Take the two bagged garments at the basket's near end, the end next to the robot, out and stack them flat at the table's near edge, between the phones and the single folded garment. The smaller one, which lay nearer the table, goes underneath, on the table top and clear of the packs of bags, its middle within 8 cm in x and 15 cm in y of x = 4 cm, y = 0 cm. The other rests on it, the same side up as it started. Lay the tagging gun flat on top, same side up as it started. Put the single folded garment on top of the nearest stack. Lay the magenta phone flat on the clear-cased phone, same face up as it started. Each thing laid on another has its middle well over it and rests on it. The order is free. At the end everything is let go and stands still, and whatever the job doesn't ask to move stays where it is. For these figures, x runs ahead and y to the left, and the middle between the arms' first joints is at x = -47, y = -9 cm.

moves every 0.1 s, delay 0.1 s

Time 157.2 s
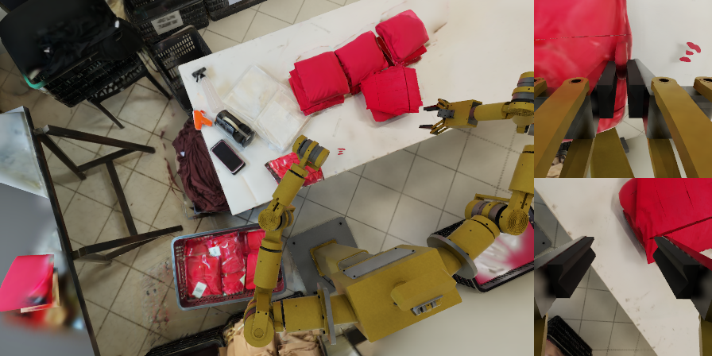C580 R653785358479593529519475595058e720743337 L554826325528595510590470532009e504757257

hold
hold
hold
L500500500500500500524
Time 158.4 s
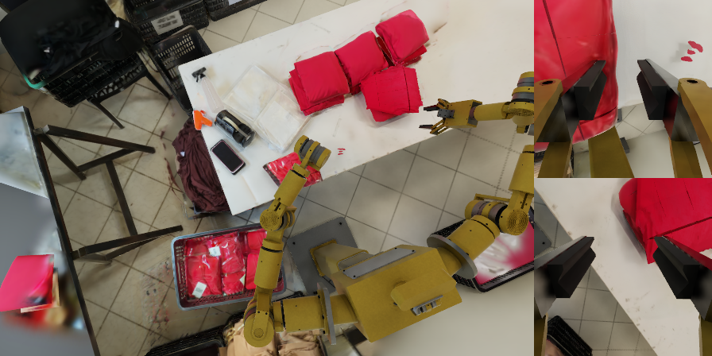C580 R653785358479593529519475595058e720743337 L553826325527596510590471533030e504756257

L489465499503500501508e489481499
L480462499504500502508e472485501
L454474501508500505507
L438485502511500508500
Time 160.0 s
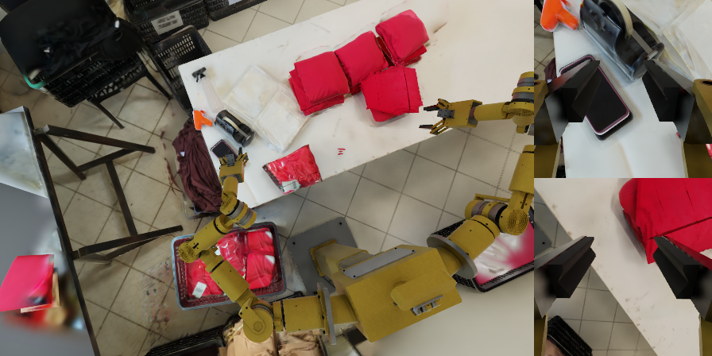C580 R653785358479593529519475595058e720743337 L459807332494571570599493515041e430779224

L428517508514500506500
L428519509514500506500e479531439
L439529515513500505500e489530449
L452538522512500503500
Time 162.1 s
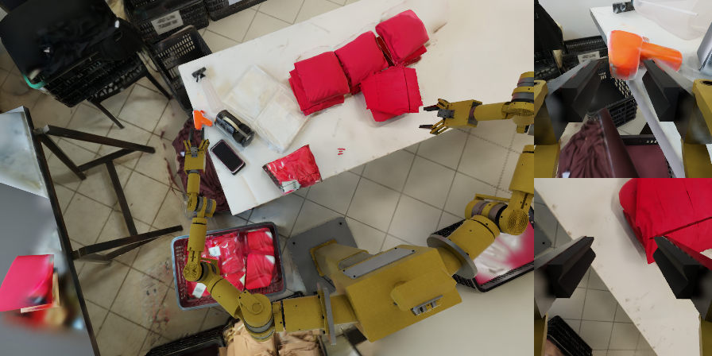C580 R653785358479593529519475595058e720743337 L418842366494535594600500506041e430807208

L501503509500501500460
L500500500500500500460
L500500500500500500471
L502504500500501500472
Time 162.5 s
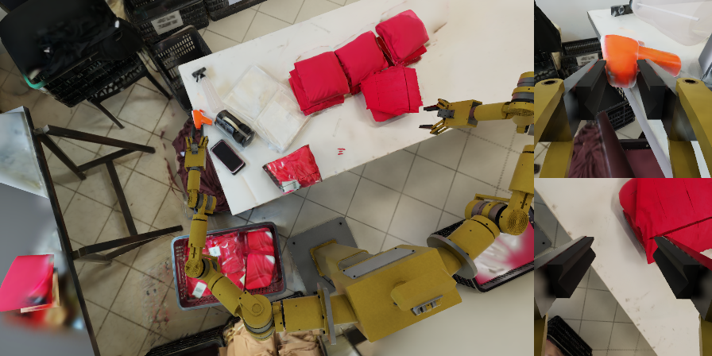C580 R653785358479593529519475595058e720743337 L418841369495534594600499506029e431806211

L499502500500500500472
hold
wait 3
L500496500
L501491499
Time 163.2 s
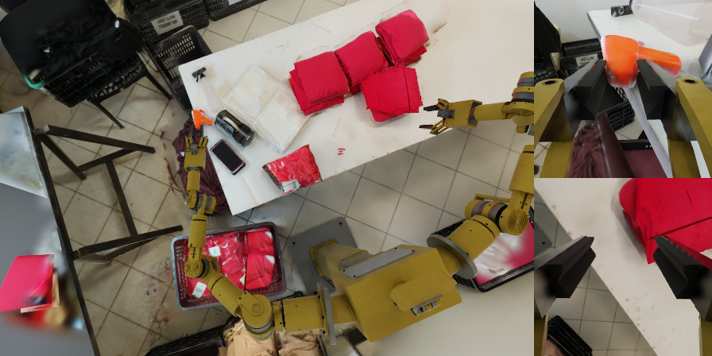C580 R653785358479593529519475595058e720743337 L418841369495534594600499505028e431805211

L499489499
L500488499
L500492500
L499497500
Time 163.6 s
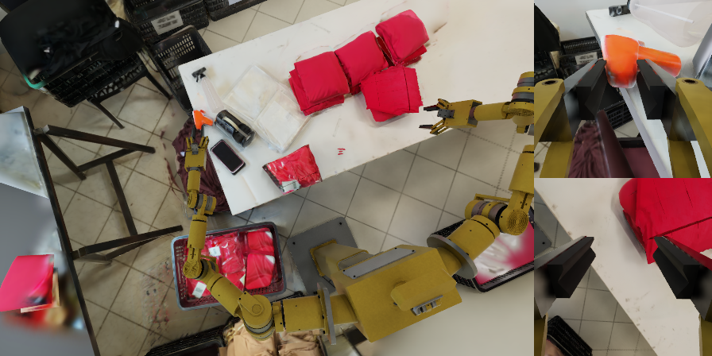C580 R653785358479593529519475595058e720743337 L419840368496534594600499505028e430804211

hold
hold
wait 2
L500486498500501501490
L500474495
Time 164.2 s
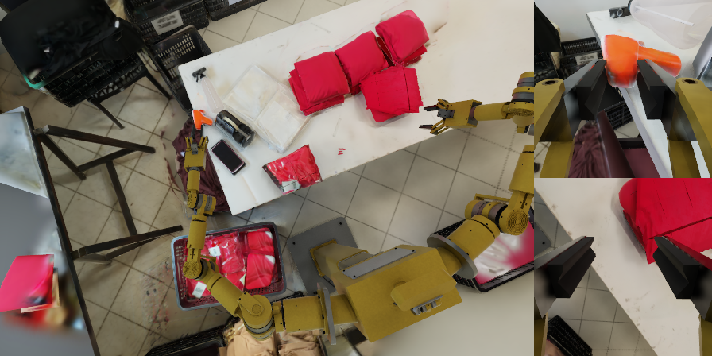C580 R653785358479593529519475595058e720743337 L419838367496535594600499505028e428801210

L502454489500504501490
L506441485500506500490
L517446476501511500490
L536460469502516501490
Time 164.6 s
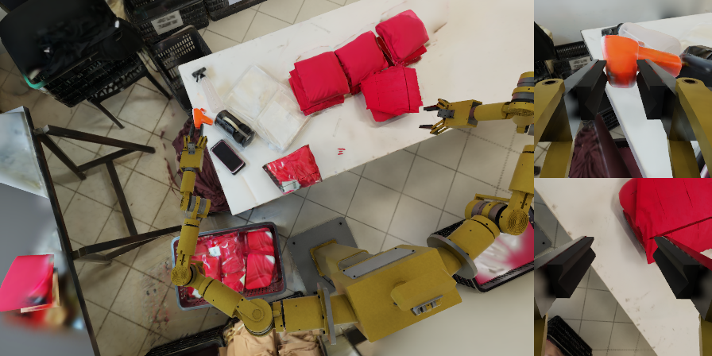C580 R653785358479593529519475595058e720743337 L426819361507535593600500492028e420789204

L542471465501517500490
L550481464500519499490
L553483466501518499490
L556488467501518498490
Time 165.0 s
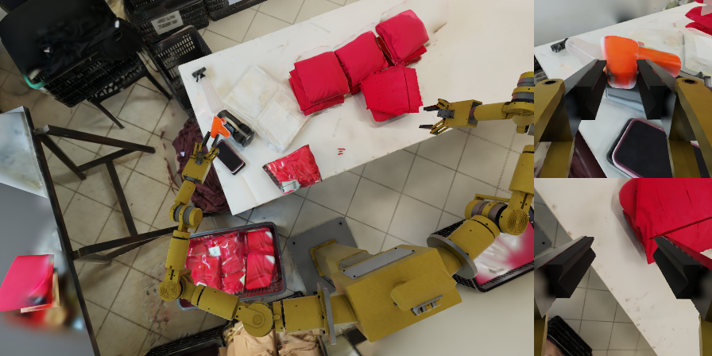C580 R653785358479593529519475595058e720743337 L448809346533534588594501465028e415781196

L558495468500517499490
L559498470499516499490
L561502471500515500490
L562503473500513499490
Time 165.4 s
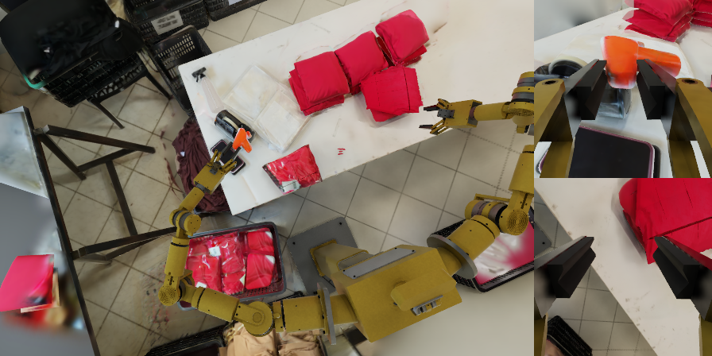C580 R653785358479593529519475595058e720743337 L473809333553535577582500443028e415783193

L563507472500513499490
L563508474500513500490
L564509474499513500490
L564508474500513500490
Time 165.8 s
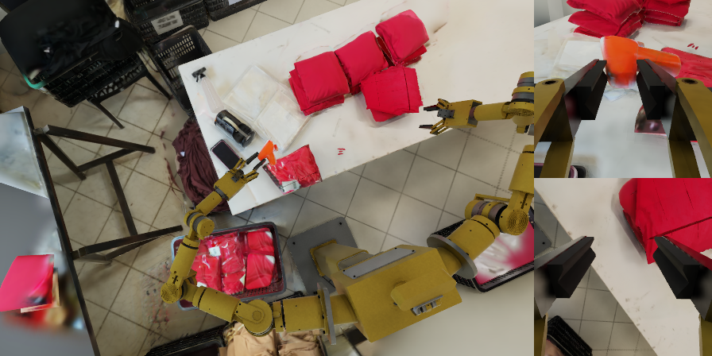C580 R653785358479593529519475595058e720743337 L500811322567534566570500428028e416786195

L555511477500511500490e508514513
L547514481500509499490e508515512
L531520488500505499490
L517525494
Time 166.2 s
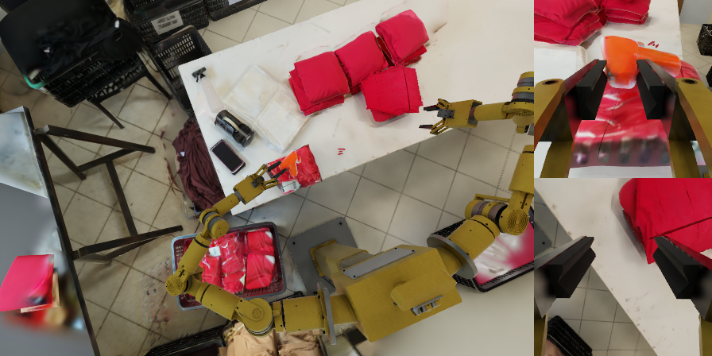C580 R653785358479593529519475595058e720743337 L519817315575534557560500420028e419791199

L507522496
L503517497
L501509499
L501502500
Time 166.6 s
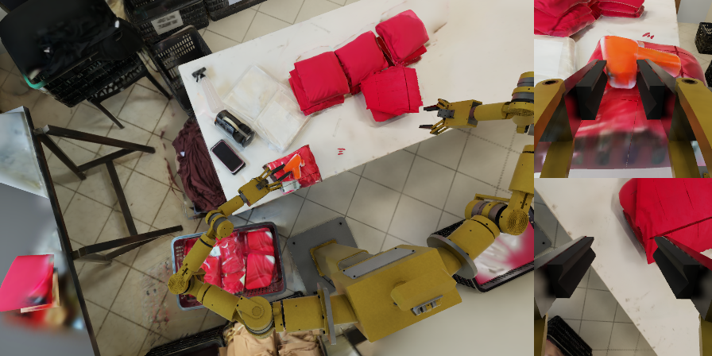C580 R653785358479593529519475595058e720743337 L521823314575534557560500420028e420793199

hold
hold
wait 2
L500500500500500500520
L500500500500500500520
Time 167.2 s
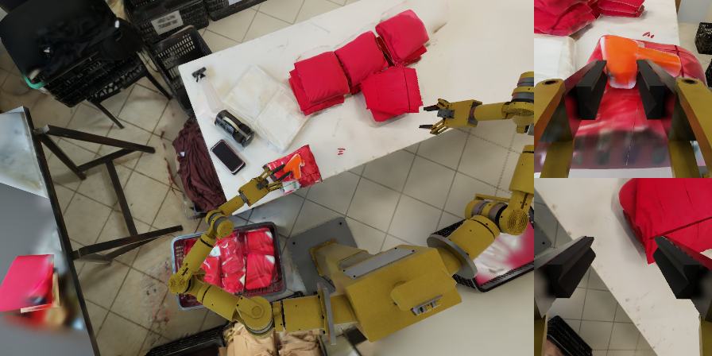C580 R653785358479593529519475595058e720743337 L521824314575534557560500420029e420793199

L500501499500500500518
hold
hold
hold
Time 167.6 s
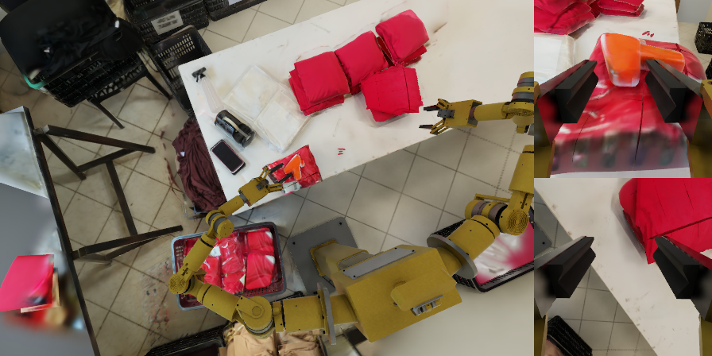C580 R653785358479593529519475595058e720743337 L521824313575534556560500420046e420793199

hold
L492492495
L485484489
L476475485499498502500
